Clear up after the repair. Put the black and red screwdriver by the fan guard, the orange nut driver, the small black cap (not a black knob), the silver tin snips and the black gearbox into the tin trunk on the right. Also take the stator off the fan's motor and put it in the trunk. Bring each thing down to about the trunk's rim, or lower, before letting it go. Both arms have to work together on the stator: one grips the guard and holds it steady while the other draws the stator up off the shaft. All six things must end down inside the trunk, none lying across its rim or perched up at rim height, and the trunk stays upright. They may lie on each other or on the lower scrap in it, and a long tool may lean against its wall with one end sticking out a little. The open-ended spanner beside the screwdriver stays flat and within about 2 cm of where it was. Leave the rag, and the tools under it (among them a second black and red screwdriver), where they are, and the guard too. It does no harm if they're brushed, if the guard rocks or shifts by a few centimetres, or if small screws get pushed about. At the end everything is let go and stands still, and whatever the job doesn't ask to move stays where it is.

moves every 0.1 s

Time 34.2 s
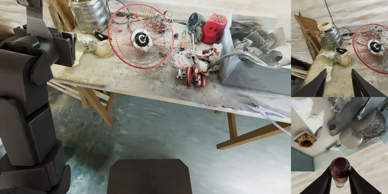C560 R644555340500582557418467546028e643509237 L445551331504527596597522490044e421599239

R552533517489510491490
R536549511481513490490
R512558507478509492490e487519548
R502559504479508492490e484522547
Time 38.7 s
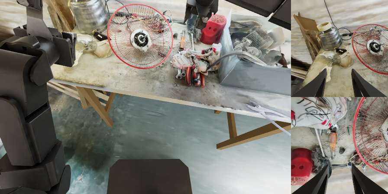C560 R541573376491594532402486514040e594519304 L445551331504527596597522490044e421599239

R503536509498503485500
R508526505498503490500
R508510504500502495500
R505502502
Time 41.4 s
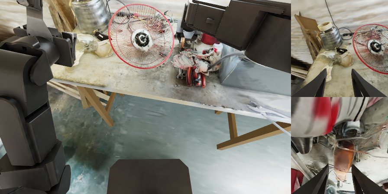C560 R548603389508596526402503519040e570530311 L445551331504527596597522490044e421599239

R498504498
R497504497
R497504497
R497504497
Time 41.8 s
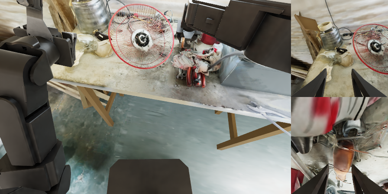C560 R548604390508596526402503520040e570530311 L445551331504527596597522490044e421599239

R497504497
R497504497
R498504498
R498504498
R498504498
R499502499
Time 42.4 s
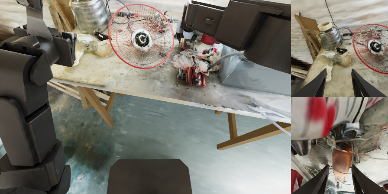C560 R547604389508596526402503520040e570531311 L445551331504527596597522490044e421599239

R499502499
R499502499
R499502499
R499502499
R499502499
R499502499
R499502499
R499502499
R498502499
R499500499
R500499499
R500499500499499500460
R500499500499500500460
R503498500500501499476
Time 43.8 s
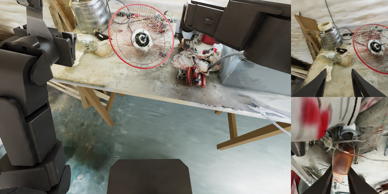C560 R546604389508597525402503519024e570531311 L445551331504527596597522490044e421599239

R503498501500501500477
R503498501500500500477
R503498501
R502496501
R501494501
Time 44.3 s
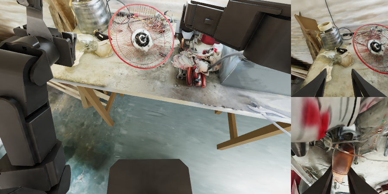C560 R547604389508597524402503519024e570530311 L445551331504527596597522490044e421599239

R500486501
R499478501
R497460502
R495443504503499500490
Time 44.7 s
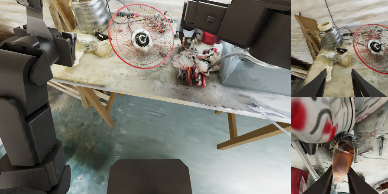C560 R547599386509597521402505521024e572527311 L445551331504527596597522490044e421599239

R493427507505498501490
R492424505504498501490
R504427500503498500490
R516428497504498500490
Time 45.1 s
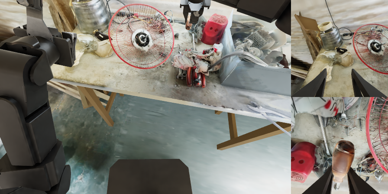C560 R546573385508597521402504519024e579513310 L445551331504527596597522490044e421599239

R543448493504499500490
R561468489504500500490e553472477
R571485485e555480473
R571491484
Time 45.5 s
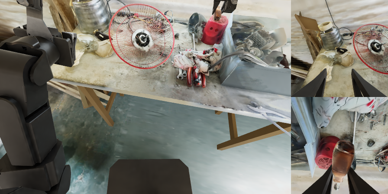C560 R571565380508597522402504520024e598504301 L445551331504527596597522490044e421599239

R564489486
R564487486
R566487487
R568488486
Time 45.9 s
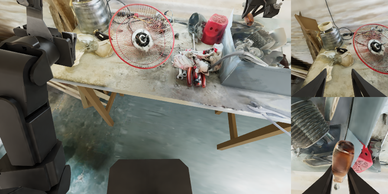C560 R597565373508597522402504518024e614504290 L445551331504527596597522490044e421599239

R569488487e529489470
R571487488503502500490e525490471
R575486488503503500490
R577488487503504500490
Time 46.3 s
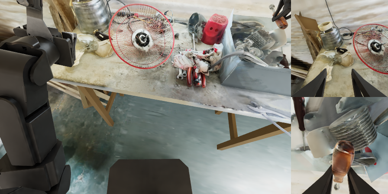C560 R623564367507597523401503515024e624502279 L445551331504527596597522490044e421599239

R577491486502504500490
R577493486502504500490
R570510487503505499490
R564527488503506499490
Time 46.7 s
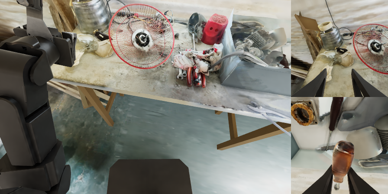C560 R648567362507596525401503515024e627505275 L445551331504527596597522490044e421599239

R539550490500504500490
R520557496500505500490
R500546503
R494532506
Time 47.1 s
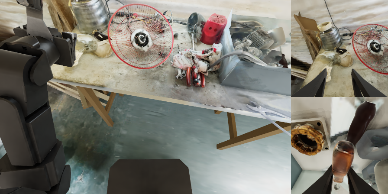C560 R656590358509597522402505518024e625515279 L445551331504527596597522490044e421599239

R499515506
R503505505503502501490
R501498506503501501517
R499496505502500501517
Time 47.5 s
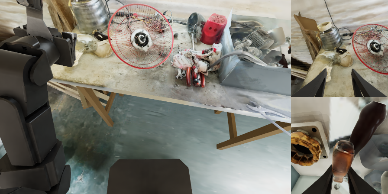C560 R657594358509597523402505519031e624518281 L445551331504527596597522490044e421599239

R497493507503500501515
R497493507
R497493507
R497493506
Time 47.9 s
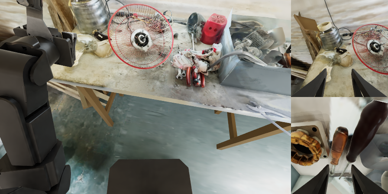C560 R657594358509597523402505519039e624518281 L445551331504527596597522490044e421599239

R497495505
R498497504
R498497503
R498498503
R498497503
R499498502
R499498502
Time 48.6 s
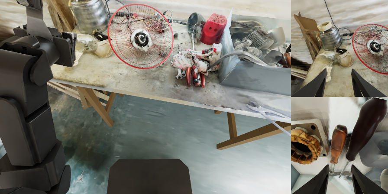C560 R657593359509597524402504519039e624517281 L445551331504527596597522490044e421599239

hold
hold
hold
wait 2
R500494500502502501500
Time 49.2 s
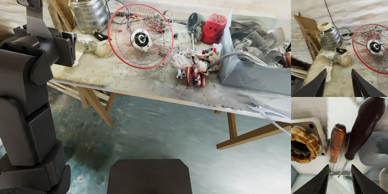C560 R656593360509597525402504520039e624517280 L445551331504527596597522490044e421599239

R500489500504503502500
R499474499510505505500
R504464496515509507500
R500455492518510509500
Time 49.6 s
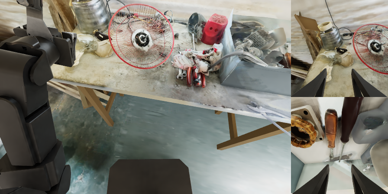C560 R657581361506591540405492531039e631513271 L445551331504527596597522490044e421599239

R494453490518511510500
R485458483517512511489
R480463477515515512489
R473475465510515513494
